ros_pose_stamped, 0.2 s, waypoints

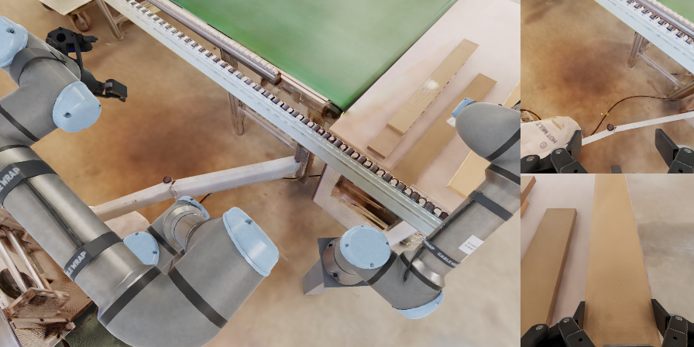R 514 -1040 83, 45 -46 -77, -71 -70 0, 78. L 367 368 423, 46 1 -89, 2 -100 0, 88. Camera -166 -24 962, 48 -1 -88, -4 -100 -1
right_pose: {position: {x: 0.5139, y: -1.0396, z: 0.0828}, orientation: {x: 0.867, y: -0.364, z: 0.314, w: 0.132}}
right_gripper: {position: 0.0780}
left_pose: {position: {x: 0.3669, y: 0.3683, z: 0.4232}, orientation: {x: -0.972, y: -0.011, z: -0.235, w: 0.001}}
left_gripper: {position: 0.0876}

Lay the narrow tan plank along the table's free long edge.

right_pose: {position: {x: 0.4981, y: -1.0578, z: 0.0444}, orientation: {x: 0.867, y: -0.363, z: 0.315, w: 0.132}}
right_gripper: {position: 0.0380}
